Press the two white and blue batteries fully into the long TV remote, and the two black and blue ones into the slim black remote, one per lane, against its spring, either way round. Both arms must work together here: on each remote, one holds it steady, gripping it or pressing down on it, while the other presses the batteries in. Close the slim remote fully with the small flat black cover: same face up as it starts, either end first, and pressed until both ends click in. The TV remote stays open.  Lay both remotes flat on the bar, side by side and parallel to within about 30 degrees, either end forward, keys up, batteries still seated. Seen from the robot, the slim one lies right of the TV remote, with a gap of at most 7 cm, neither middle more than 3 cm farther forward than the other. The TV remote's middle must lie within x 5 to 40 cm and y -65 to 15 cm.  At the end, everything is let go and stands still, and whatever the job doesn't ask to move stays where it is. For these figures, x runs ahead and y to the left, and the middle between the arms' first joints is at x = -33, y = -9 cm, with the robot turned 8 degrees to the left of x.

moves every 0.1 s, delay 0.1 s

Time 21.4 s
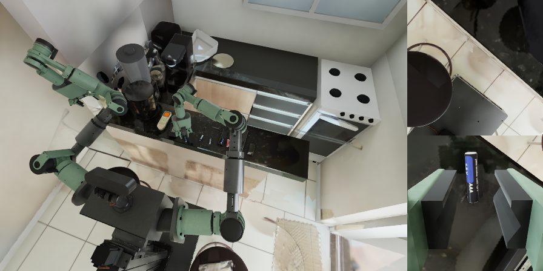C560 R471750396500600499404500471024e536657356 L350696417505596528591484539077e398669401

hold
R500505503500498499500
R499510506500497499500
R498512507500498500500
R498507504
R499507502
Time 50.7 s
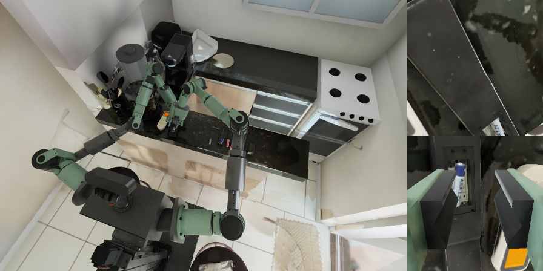C560 R453742410466594499407466513025e539666359 L459751441536591477576458451072e409708395

L499501501500500500460
L500502500500500500460
L499502500500500500472
L499502500500500500486e495505504
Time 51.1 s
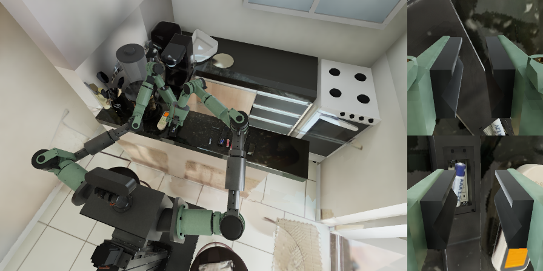C560 R453742410466594499407466513025e539666359 L459751441536591477576458451007e409709395

L499502501e495505505
L499503501
L499502501
L499502501
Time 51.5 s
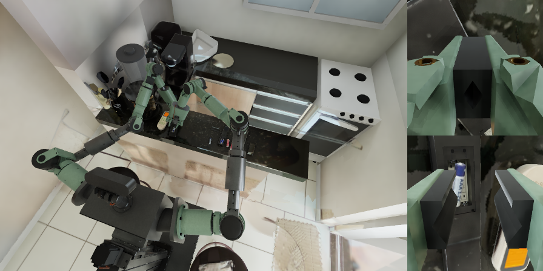C560 R453742410466594499407466513025e539666359 L460752441536590477575457450000e408710395

L499502501
L498502501
L498502501
L499503501
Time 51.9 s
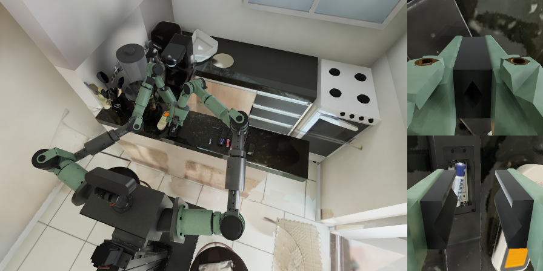C560 R453742410466594499407466513025e539666359 L459753441536590477576457451000e408711396

L499503501
L499502501e495504505
L499502501e495504505
L499503500
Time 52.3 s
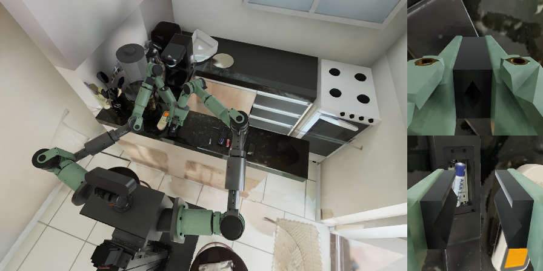C560 R453742410466594499407466513025e539666359 L458753441535591477576458450000e407712396

L499502500
L499503500
L499503500
L499502501
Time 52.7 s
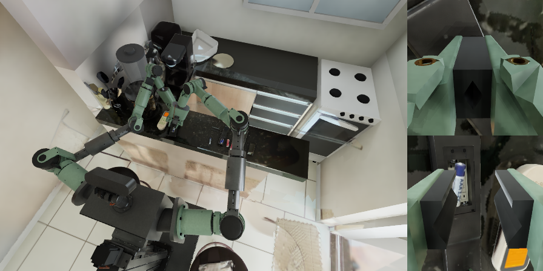C560 R453742410466594499407466513025e539666359 L458754442535591477576458451000e406713397

L500503501
L500503500
L499503500e495505504
L499502500e494505505
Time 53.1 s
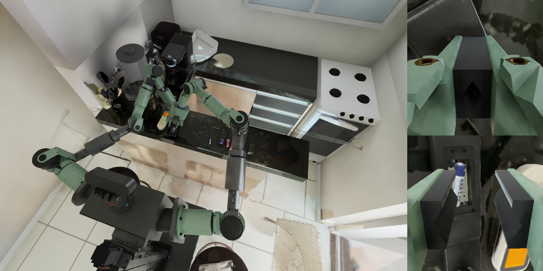C560 R453742410466594499407466513025e539666359 L458755442536591477576458451000e406714397

L499503500
L500500500
L500500500
hold
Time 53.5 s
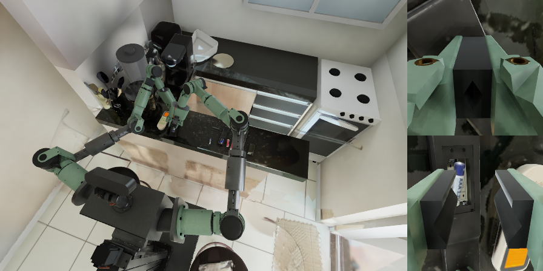C560 R453742410466594499407466513025e539666359 L458755442536590477575457450000e405715398

hold
L499502500
L499502500
L499503501
L499502501
hold
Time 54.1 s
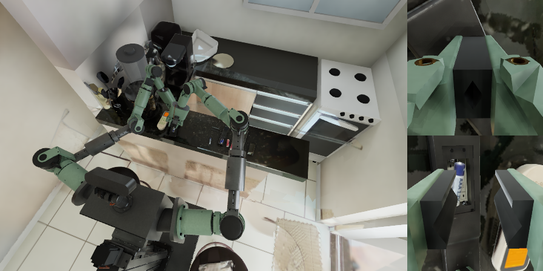C560 R453742410466594499407466513025e539666359 L458755442536590477575457450000e405715398

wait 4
R501510500502500495500e493498500
R505528503508500486500e482493499
R505529503509500485500e481492499
R502512501505499493500e491496499
R500502501
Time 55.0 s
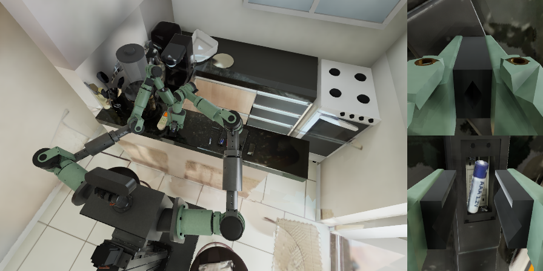C560 R454751411480598508403479511025e534664359 L458755442536590477575457450000e405715398

hold
hold
hold
R501502500500500500513
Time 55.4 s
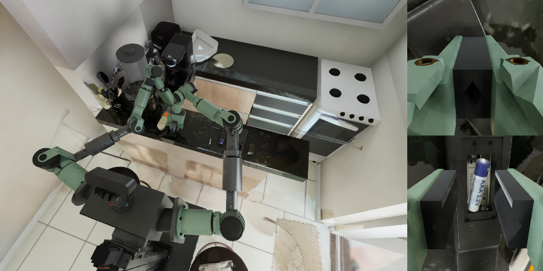C560 R455751411481598509403480510025e534664359 L458755442536590477575457450000e405715398

R502504500500500500513
R502505500500500500510
R501505500
R501504500
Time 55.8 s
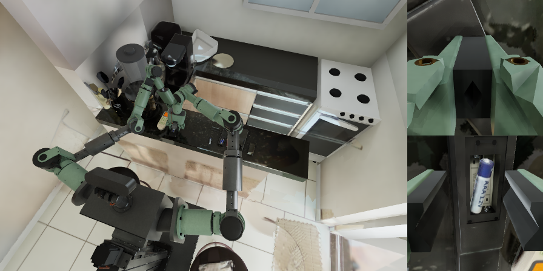C560 R455753411480598509403480510037e534665359 L458755442536590477575457450000e405715398

R501503500
R500503500
R499503500
R500503500
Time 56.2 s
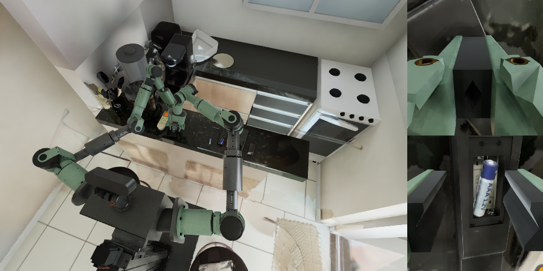C560 R455754411480598509403480510037e535665360 L458755442536590477575457450000e405715398

R500503500
hold
R500502499
R500502499
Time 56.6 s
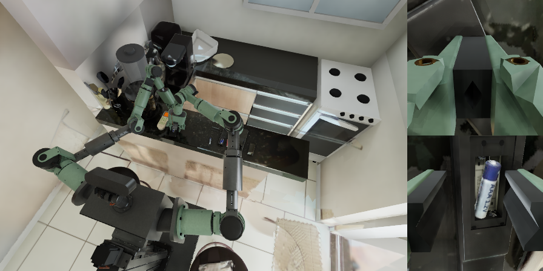C560 R455755411480598509403480510037e535666360 L458755442536590477575457450000e405715398

R500502500
hold
R500501500499500500495
R501500500499500500495
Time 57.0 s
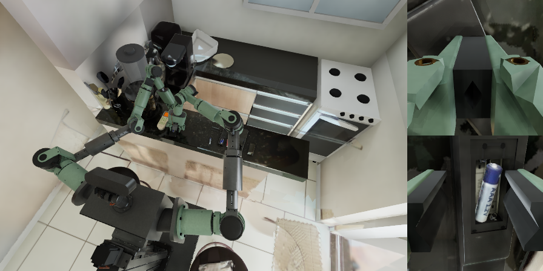C560 R455756412480598509403479510036e535666360 L458755442536590477575457450000e405715398

R501499500500500500492
R501499500
R501498500500500500495
R502499499
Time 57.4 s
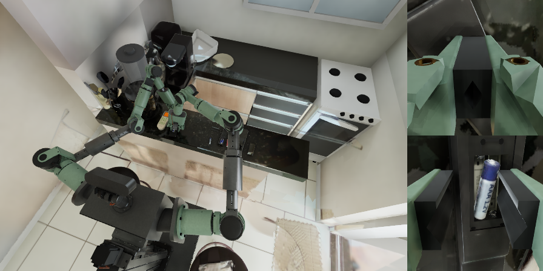C560 R455755412480598509403479511028e535666360 L458755442536590477575457450000e405715398

R502499499500500500495
hold
hold
hold
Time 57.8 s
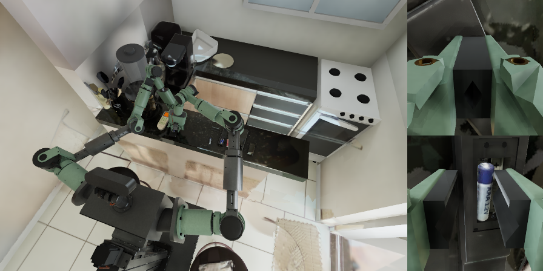C560 R456755411480598509403479510023e535666360 L458755442536590477575457450000e405715398

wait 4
R500499500500500500504
hold
hold
hold
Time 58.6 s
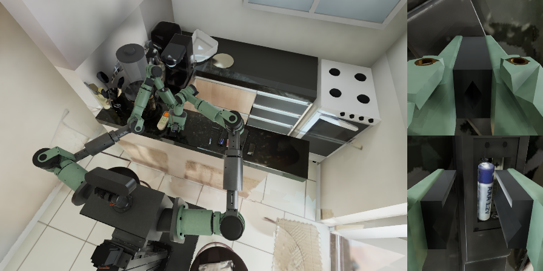C560 R456755411480598509403479510025e535666360 L458755442536590477575457451000e405715398

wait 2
R499493500
R499487499500499501500
R499483499
R500481500
